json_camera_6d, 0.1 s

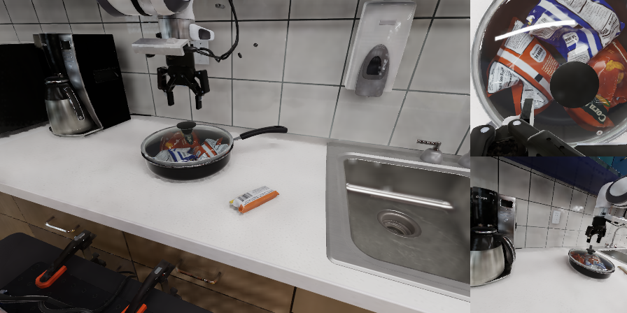R -143 -140 656, -1 88 47, -93 -18 33, 88. Camera 361, 0 -88 -47
{"arm": {"position": [-0.143, -0.140, 0.656], "rotation": [-0.375, 0.431, -0.821, -0.927, -0.183, 0.327], "gripper": 0.088}}

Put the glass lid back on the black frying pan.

{"arm": {"position": [-0.142, -0.142, 0.657], "rotation": [-0.377, 0.432, -0.819, -0.926, -0.184, 0.330], "gripper": 0.088}}
